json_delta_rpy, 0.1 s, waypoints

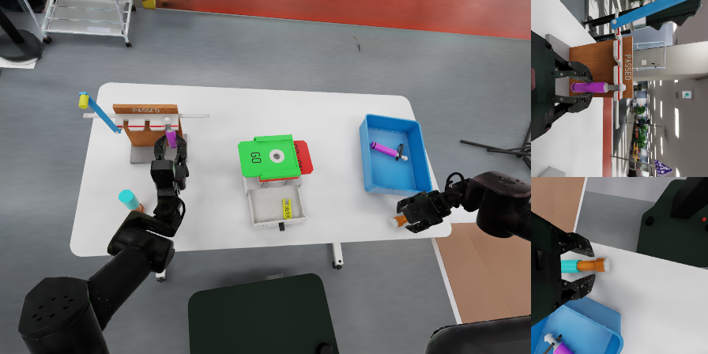R 320 -443 18, -1 0 -100, 98 20 -1, 47. L 626 271 110, 98 -4 -17, -5 -100 -1, 24. Camera 176 188 850, 37 -21 -91, -16 -97 16

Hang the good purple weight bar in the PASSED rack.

{"right": {"position": {"x": 0.2, "y": 0.1, "z": 0.0}, "rotation": {"roll": 0.2, "pitch": -0.5, "yaw": -0.2}, "grip": 0.00}, "left": {"position": {"x": -0.2, "y": -0.2, "z": 0.5}, "rotation": {"roll": -0.2, "pitch": -0.3, "yaw": 0.0}, "grip": 0.45}}
